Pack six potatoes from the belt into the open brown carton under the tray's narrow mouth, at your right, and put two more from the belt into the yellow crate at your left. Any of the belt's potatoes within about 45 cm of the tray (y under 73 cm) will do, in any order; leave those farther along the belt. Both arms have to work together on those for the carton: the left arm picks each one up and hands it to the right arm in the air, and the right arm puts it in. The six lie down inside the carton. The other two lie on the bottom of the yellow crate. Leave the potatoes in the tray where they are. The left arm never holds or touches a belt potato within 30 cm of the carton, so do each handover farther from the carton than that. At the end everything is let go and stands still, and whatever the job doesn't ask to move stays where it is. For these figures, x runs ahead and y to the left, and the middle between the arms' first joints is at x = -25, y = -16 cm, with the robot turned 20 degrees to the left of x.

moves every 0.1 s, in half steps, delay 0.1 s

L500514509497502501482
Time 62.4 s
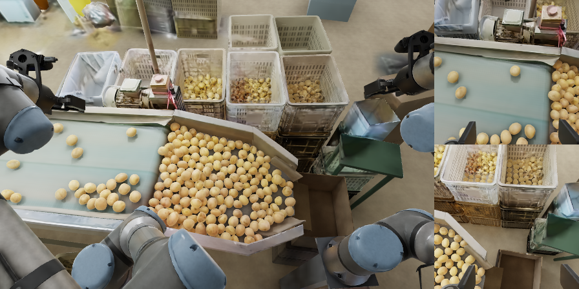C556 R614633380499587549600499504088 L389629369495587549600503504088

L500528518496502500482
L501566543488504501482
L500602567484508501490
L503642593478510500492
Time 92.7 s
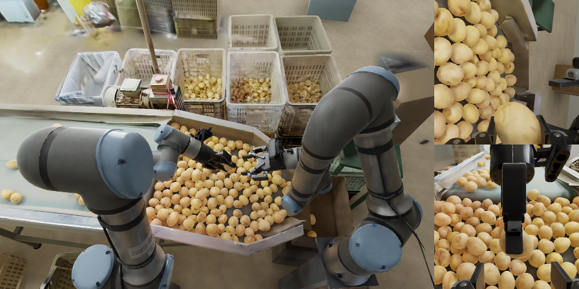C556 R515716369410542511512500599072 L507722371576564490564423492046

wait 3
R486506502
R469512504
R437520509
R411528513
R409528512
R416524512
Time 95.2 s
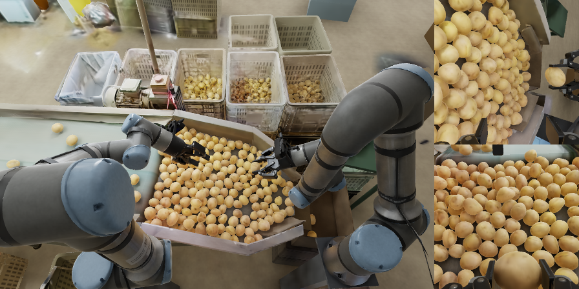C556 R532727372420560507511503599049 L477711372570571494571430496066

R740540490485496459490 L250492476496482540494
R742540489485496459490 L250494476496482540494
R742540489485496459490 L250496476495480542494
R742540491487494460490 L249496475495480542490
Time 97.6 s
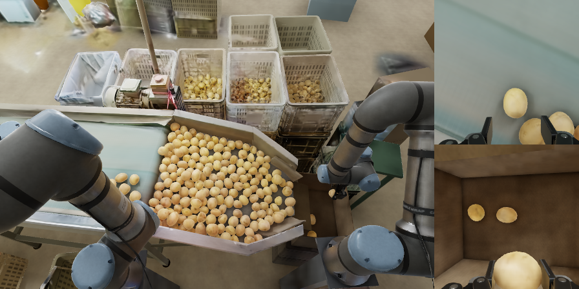C556 R635798370491598480513521597049 L340720360500600500595500531056

hold
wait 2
R498512504501500503490 L502512501
R496526504 L503526499
R492564512501500507490 L503558499
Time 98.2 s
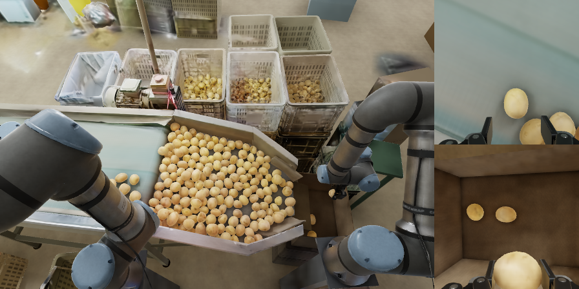C556 R636799371491598480513521597049 L340721360500600500595500531056

R488598519502500510490 L503584499
R484640528504500515490 L503594499
R479672532504500518490 L503594499
R476696535504502520490 L503580499
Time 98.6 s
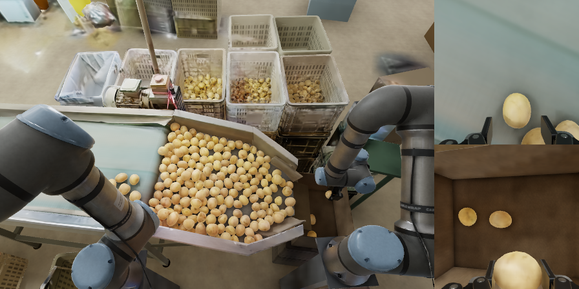C556 R634809373487597481512520597049 L340729360500600500595500531056

R474710534504502520490 L502566501
R475704528504502515490 L502544501
R476696521503502513490 L502528501
R478666513503500508490 L502514501500500500460
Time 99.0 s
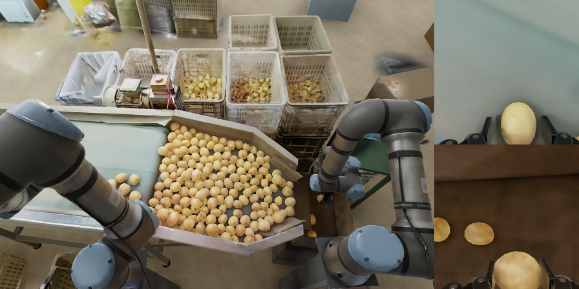C556 R631833377480596483512520597049 L341738360500600500595500531056

R480638508 L502506501500500500460
R485604504 L502502501500500500460
R488578501 L502500501
R493550501499500502516 L502488501500500500460
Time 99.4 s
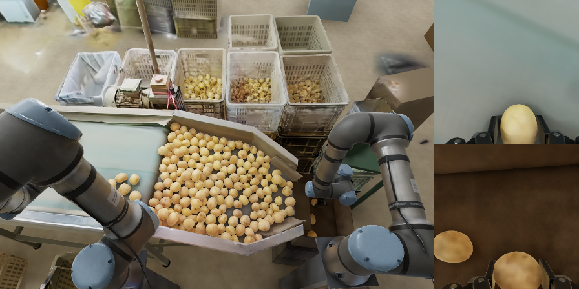C556 R629851379477596484511519598049 L341739360500600500595500531041

R496530500500500500516 L502478501500500500464
R498500499500500500516 L500446500500500500464
R501476498500500500516 L499414502500500500464
R508428497500500500513 L505378503
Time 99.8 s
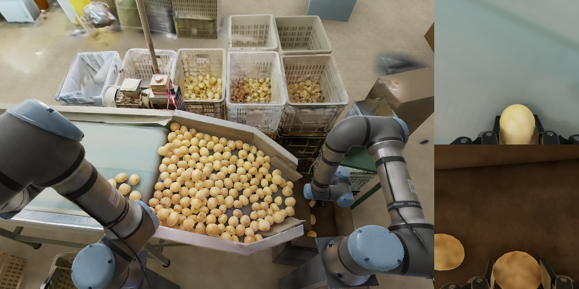C556 R628855379477596484511519598058 L341737360500600500595500531036

R515384496 L516350504501500498490
R523338489498500495500 L542352505501502494490
R527304482497500492500 L566360506503504490490
R530280472496498487500 L606390508503508486490
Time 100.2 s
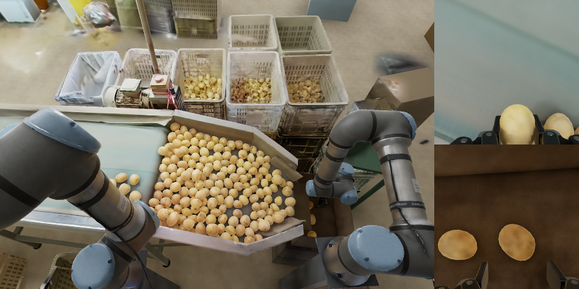C556 R630843378478596484511519597065 L343721360501600500595499531036

R530268466496498482500 L636418510503510481490
R528262462496498482500 L665452511503512477490
R525258463496498485500 L682476511503512472490
R518258469499500493500 L696496511504514470490
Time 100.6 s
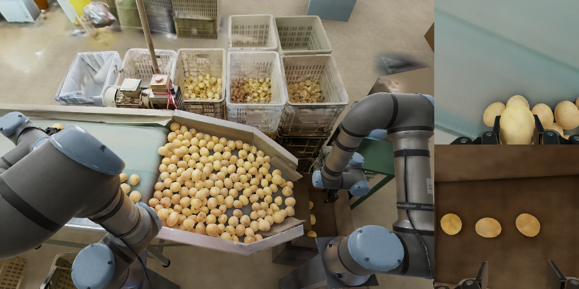C556 R633817375484597482512520597065 L358711361508600500596492527036

R513256473502500501500 L702506512502514470490
R498256481505502512500 L705512511503514468490
R487256485507502521500 L707514512503514468490
R459262488508502529500 L708516510503514468490
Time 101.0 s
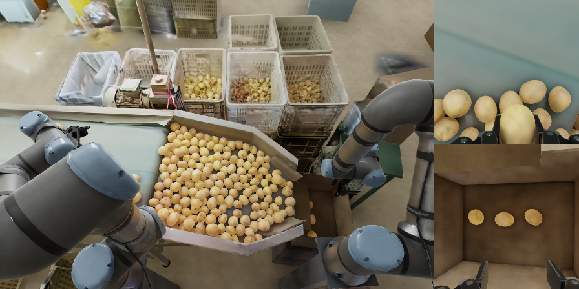C556 R635787373485597482512520597065 L381711363521598501596480521036

R436266490510504534500 L708516510503514468490
R397282491512504539500 L708516510503514468490
R369298490513504545500 L708516510503514468490
R337324490514504547500 L708516510504514469490
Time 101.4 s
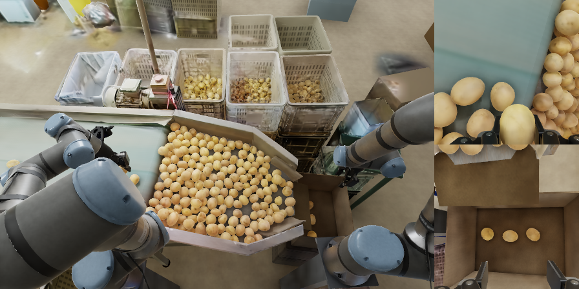C556 R628760372472595486511517598065 L406713365534594500593467515036

R312348491516504548500 L708516510504514469490
R292376490515504550500 L707516512504514469490
R277398489515504550500 L707516512503516468490
R268414489513504549500 L707516512503516468490
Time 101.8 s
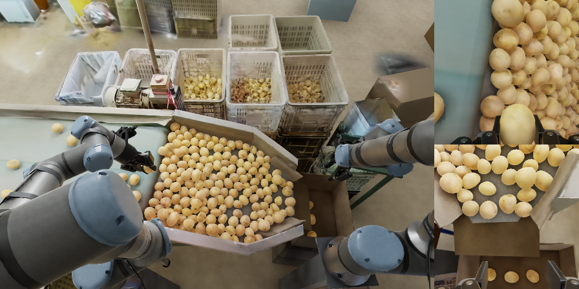C556 R607741372454588493510513599065 L431715366546589500589455509036

R264426489513504549500 L708516510503516468490
R260432487513504549500 L708516510502514470490
R260434487513504549500 L708516510502514470490
R259436485513504549500 L708516510502514470490
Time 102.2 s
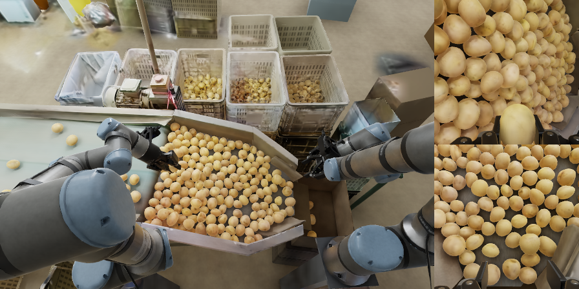C556 R579732372437578500510508599064 L455717368557582497582443503036

R259436485513504549500 L708516510503514468490
R260436483513504549500 L707516512503514468490
R259436482513504549500 L705516511503514468490
R272440482512504547500 L688514509503514472490
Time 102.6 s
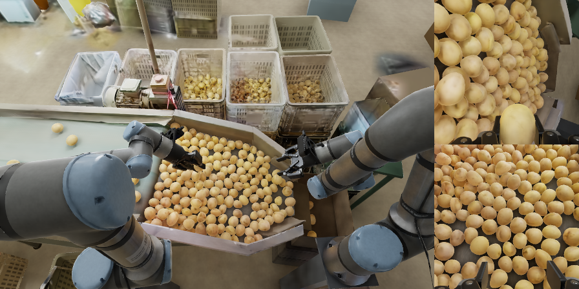C556 R550725372423563506511504599064 L480720369567574494574433498036

R285444482512504544500 L671512507504512475490
R328454486509502536500 L636508505503510481490
R365464488508502529500 L603506505501508485490
R413476490504500520500 L567504505501506489490
